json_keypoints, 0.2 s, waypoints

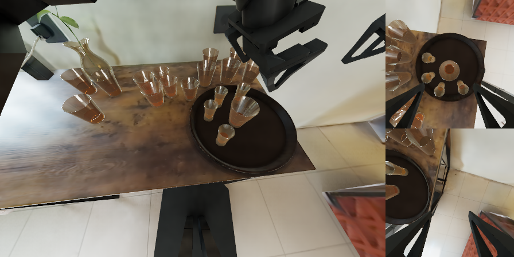R 520 -384 186, 24 9 -97, 38 -93 0, 71. L 430 -101 199, 11 -40 -91, -96 -27 0, 98. Base. Camera 216 26 327, 50 1 -86, 2 -100 0
{"right": {"points": [491.4, -395.2, 301.8, 502.4, -341.6, 185.7, 537.1, -426.2, 185.9]}, "left": {"points": [417.6, -53.2, 308.5, 373.4, -117.1, 199.6, 487.5, -85.3, 199.0]}, "base": [0.0, 0.0, 0.000]}

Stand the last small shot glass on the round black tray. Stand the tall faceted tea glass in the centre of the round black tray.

{"done": true}
